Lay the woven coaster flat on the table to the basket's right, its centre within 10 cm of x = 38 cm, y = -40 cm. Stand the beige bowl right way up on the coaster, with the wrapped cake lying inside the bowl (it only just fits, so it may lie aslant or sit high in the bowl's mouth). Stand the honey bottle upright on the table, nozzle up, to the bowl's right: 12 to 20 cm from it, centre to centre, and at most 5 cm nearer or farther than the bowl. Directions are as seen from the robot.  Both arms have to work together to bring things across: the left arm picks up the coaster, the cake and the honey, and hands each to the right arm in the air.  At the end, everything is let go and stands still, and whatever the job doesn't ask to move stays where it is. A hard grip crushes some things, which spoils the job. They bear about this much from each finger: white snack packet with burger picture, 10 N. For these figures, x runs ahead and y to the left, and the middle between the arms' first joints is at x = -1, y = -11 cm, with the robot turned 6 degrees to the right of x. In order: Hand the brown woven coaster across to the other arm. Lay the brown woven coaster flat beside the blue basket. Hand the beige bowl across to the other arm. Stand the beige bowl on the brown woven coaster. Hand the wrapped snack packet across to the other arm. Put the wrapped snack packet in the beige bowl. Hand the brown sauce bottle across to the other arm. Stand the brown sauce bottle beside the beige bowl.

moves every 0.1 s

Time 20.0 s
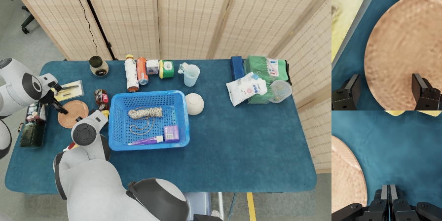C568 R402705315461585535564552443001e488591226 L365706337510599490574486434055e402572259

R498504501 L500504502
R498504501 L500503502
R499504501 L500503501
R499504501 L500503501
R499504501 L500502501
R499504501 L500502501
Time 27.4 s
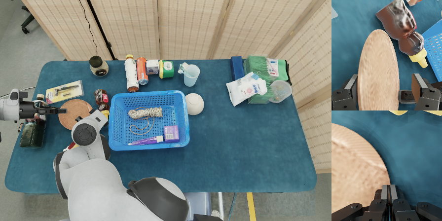C568 R401705315461585536563553444001e488592226 L380688329581554521558429460055e379572242

R502494499 L501488496499503492486
R503489498 L501488496500503495486
R504482497 L501490496502502498473
R504477495 L499493496503502501482
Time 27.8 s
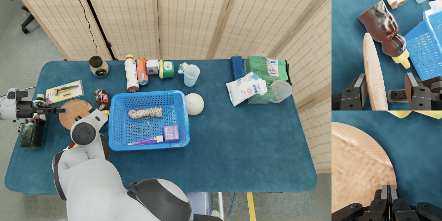C568 R402701314461585535564553444001e489588225 L381684327586548518551425457037e377574242

R506475493 L497496496504501502467
R507473493 L498497498503501503474
R507471495 L498499499503500502476
R506469495 L498499499502500502484
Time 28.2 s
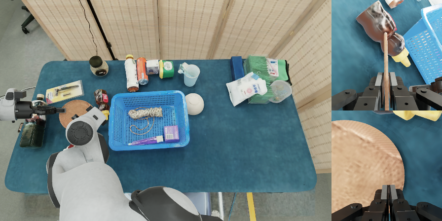C568 R405689312461585535564553444001e492579221 L381683326585549519552429453004e378572241

R504467496 L498499499501500501493
R503465497 L497499500
R502462499 L497488500
R502460499 L496476499
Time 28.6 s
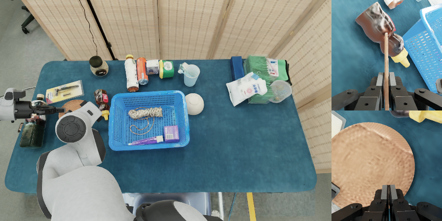C568 R405677312461585536564553444001e495572217 L381681327585549519552429453004e379570240

R501460499 L498463499
R501460498 L499461499
R501461499 L500462499
R502461500 L499461499
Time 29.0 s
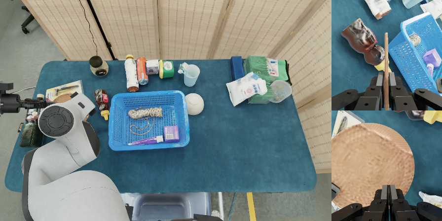C568 R405661312461585536564553444001e499565213 L381664327585550519552429452004e384563236

R501476499 L499476499
R501492499 L499492499
L500505500
L499503500
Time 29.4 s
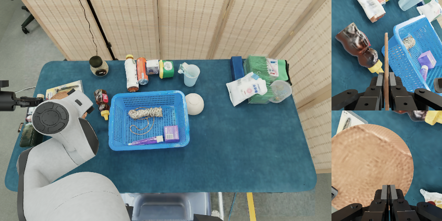C568 R405658312461585535564552444001e501563212 L381661326585549519552429453004e385561235

R499495500 L498498501
R500495500 L498498500
R501497499
R501500499
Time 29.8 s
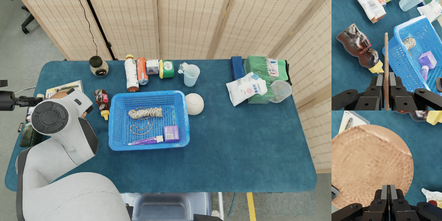C568 R405657312461585536564553444001e501563212 L381660326585550519552429453004e386561235

hold
hold
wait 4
R513503505498500499499
R527506510495499497499
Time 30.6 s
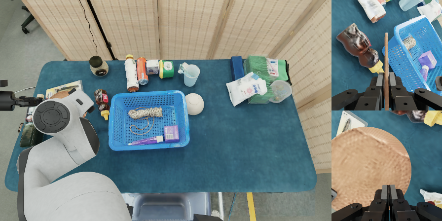C568 R408658313462586534564551443001e502563212 L380660326585550519552429453004e386561235

R536507513494498496499 L509499499499500499496
R533505512494498496499 L518498498497499497496
R530506506495497497514 L524496497497499496496
R531507505494497498505 L523496497497499497496
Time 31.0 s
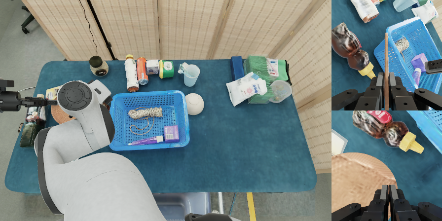C568 R423661317466590526568543441007e508560217 L387660325587547517549425456004e387560235

R534505506494498498500 L521496497497499497496
R534504505493497498495 L522496498497500496496
R532504503494497499500 L522496498497500496496
R532505503494497499500 L521496497497499496496
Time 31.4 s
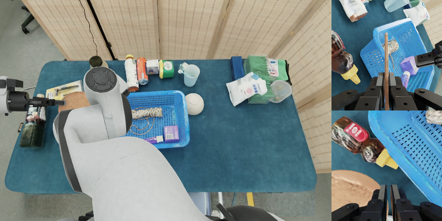C568 R437663319468593517571535440006e514557220 L396658325589543515545420459004e390558234

R533505502494497499508 L522496497497499496496
R532504501493496500508 L523496496497499496496
R533504499493496502506 L522496498497499497496
R533504497493496502500 L522496497497499497496
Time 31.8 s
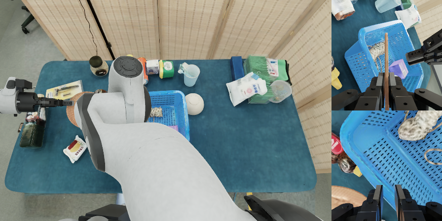C568 R453665320467594504575529440014e521555222 L406657323591538514540416464004e393556234

R532505495493496503506 L522496497497499496496
R531504495493496503506 L522497497497499496496
R532504494493495505500 L521496497497500496496
R532504493494495506500 L521495497497500497496
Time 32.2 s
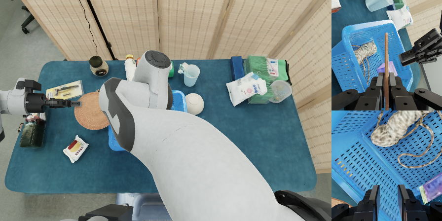C568 R465667318462592494577528442020e527553224 L414656322593534512536412468004e395555234

R531504491494495507508 L522495498497499496496
R532505489494495508508 L522497497497499496496
R531502488494495510513 L522497497497499496496
R531500488496495512507 L522496497496499497496
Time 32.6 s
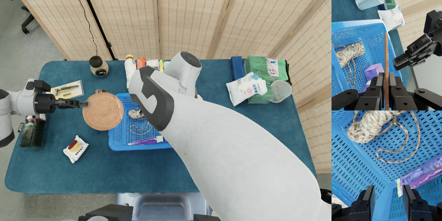C568 R479668313451586484577533445033e533551225 L423654321595529511531409472004e397554234

R529497487497495514500 L522495497497499497496
R528496486498496515500 L522496497497499497496
R527492487500497517500 L521497498497499496496
R525490488501497518500 L521497498497499496496
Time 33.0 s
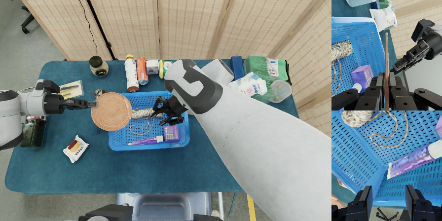C568 R491666308434572479570549448036e541550225 L432653320597524510526406477004e400553234

R523486489503497518500 L522496497497499496496
R521486491504498518500 L522496497497499496496
R519485492506500518500 L522496497497499497496
R519485493508500517500 L521496498497499497496
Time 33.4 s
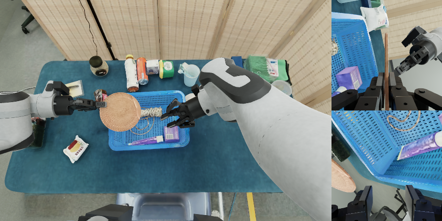C568 R499660304418554482555570454036e547548224 L441651319598519509521404482004e402552234

R518486495509501516500 L521496497497499497496
R517486497509502516500 L522497497496499496496
R517489498511503516500 L522497497496499496496
R517490499511504515500 L521496498497499496496
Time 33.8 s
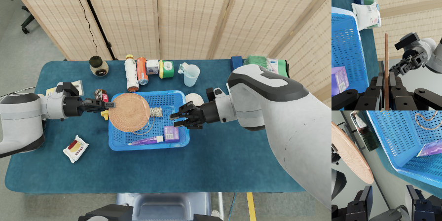C568 R507654303407535493535587465036e552548223 L450650317599514509515402487004e404551235

R517491500512505514500 L521496498497499496496
R517492501513505513500 L521496497497499496496
R518492501513506512500 L522497497497499497496
R518492502513506512500 L521496497497499497496
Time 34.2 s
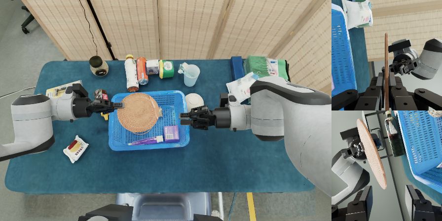C568 R514650303402517506516597481036e556548225 L459649316599509508509401491004e406551235

R516492503513506511500 L521496497497499497496
R515493503513506510500 L521497497497499496496
R506495503510505508500 L521497498497499496496
R497495503507504506500 L521497498497499496496
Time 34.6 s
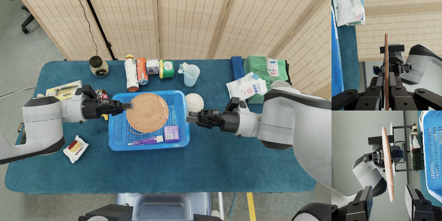C568 R519647305401502516502600497036e559550227 L468647315600504508504400496004e409550236

R494498503504502502500 L521497498496499497496
R497500501 L521498498496499497496
R491500502 L513499499
R482499503500500501500 L504500500
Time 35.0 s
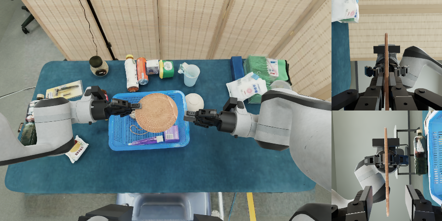C568 R516646305402500517500600499036e558550227 L475646314600500509500400500004e410550237

R479500504 L497500500
R484501504
R491500503
R491500502
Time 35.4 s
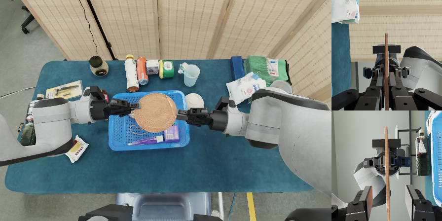C568 R509647307402500517500600500036e556550227 L474646314600501509501400500004e410550236

R491500502
R492500502
R493500502
R492500502
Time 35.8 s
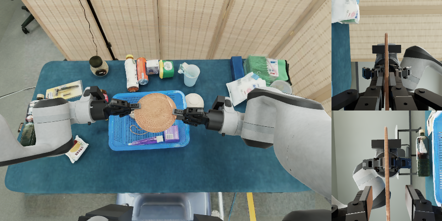C568 R506647307402500517500600500036e555550227 L474646314600501509501400500004e410550236

R493500501
R496500501500500500464
R499500501500500500464
R500500500500500500467
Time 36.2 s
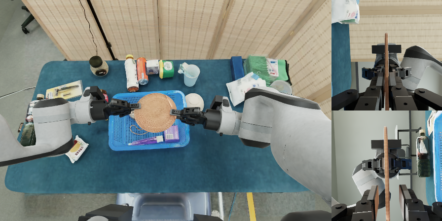C568 R505647307402500517500600500019e554550227 L474646314600501509501400500004e410550236

R500500500500500500476
R500500500500500500486
R500500500500500500495
hold
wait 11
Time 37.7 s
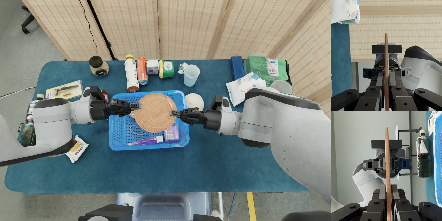C568 R505647307402500518500600500004e555550227 L474646314600501509501400500004e410550236

L500500500500501499532
L500500500500501499532
L500501501500500500529
L499503501500499501521
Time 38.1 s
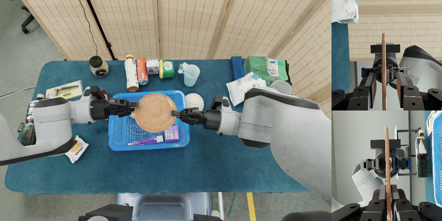C568 R505647307402500518500600500004e555550227 L474646314600500509500400500028e410550237

L500501500500500500512
hold
hold
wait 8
R514500497 L487500499
